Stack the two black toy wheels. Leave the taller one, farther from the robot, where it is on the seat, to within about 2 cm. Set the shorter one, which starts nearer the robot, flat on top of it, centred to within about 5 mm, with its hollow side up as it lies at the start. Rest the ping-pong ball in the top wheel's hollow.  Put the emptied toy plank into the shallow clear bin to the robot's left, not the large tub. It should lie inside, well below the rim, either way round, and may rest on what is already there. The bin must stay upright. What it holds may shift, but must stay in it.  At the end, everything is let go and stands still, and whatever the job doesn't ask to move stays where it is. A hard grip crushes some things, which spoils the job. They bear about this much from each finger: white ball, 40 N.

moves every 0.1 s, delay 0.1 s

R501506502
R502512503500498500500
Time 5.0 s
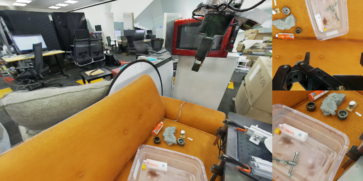C529 R557537350483599500444491417087e677458303

R505529508500496499500
R508543513501493499500
R512561520501490499500
R515574524501488498500
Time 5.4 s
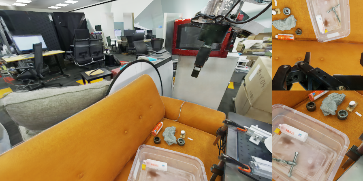C529 R558545352484599500447491416087e676457304

R517582526501487498500
R517585527502486497500
R517585527502486497500
R517585527502485497500
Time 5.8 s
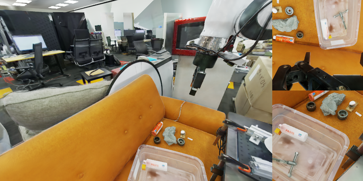C529 R563568359486599498457492410087e668455310

R516585528502485497500
R516585529502485497500
R515586528502486497500
R514587527502486497500
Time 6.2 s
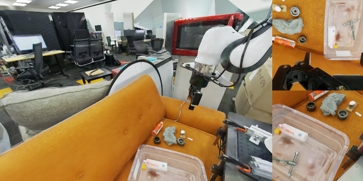C529 R568593366488599498469495405087e652454321

R513588526501486497495
R513589527501486496495
R511590529501486496495
R509591531501486497500
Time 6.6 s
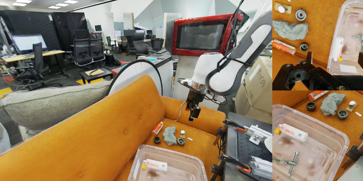C529 R575617373492600499482497402082e631460335

R507592531500487498500
R507594530500487498500
R507595530500487498500
R506595529500486498500
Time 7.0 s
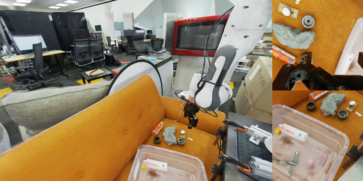C529 R580642380496600499495499400081e614476353

R505595529501486499500
R506595530501486499500
R507592531501486499500
R508588531501487499500
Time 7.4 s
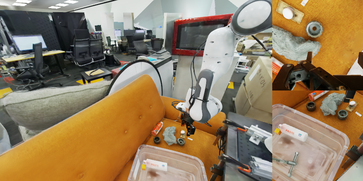C529 R584667387499600499507499400081e605499369

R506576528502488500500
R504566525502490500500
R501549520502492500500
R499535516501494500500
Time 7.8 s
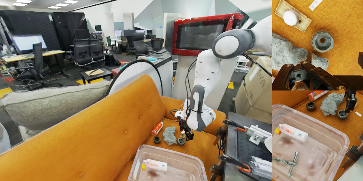C529 R588688392501600499517499401081e602519377

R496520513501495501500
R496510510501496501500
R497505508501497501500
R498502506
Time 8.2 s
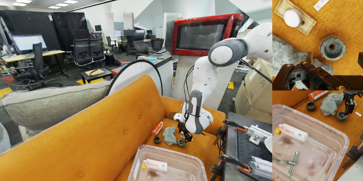C529 R588694394501600500520499402081e602526378

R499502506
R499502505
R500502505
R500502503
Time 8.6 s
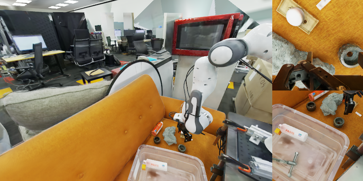C529 R587694395500600500521500402081e602526378

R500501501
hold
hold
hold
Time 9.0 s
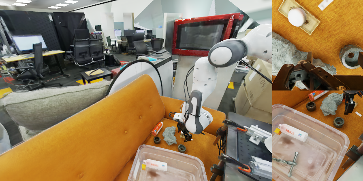C529 R587695396500600500522500402081e602527378

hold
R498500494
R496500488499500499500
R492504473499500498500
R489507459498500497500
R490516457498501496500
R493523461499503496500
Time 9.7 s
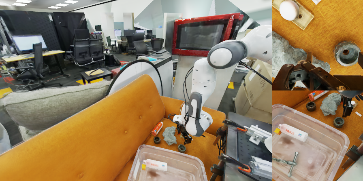C529 R585697390501600499524499403081e600528376

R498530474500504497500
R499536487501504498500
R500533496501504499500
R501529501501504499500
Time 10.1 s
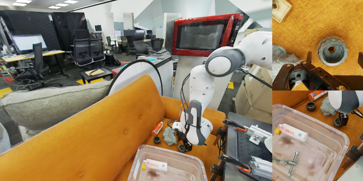C529 R584704381503600497525496403081e595535371

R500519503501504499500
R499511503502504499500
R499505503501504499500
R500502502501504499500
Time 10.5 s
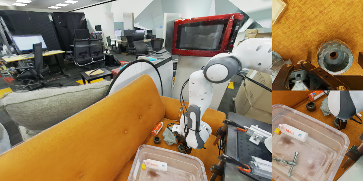C529 R584710381503600497525496403081e595541371

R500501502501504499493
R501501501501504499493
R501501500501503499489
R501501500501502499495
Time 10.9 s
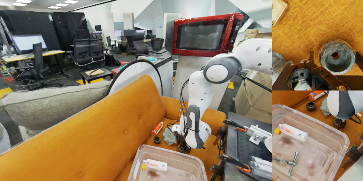C529 R584710382503600497522497403074e595541371

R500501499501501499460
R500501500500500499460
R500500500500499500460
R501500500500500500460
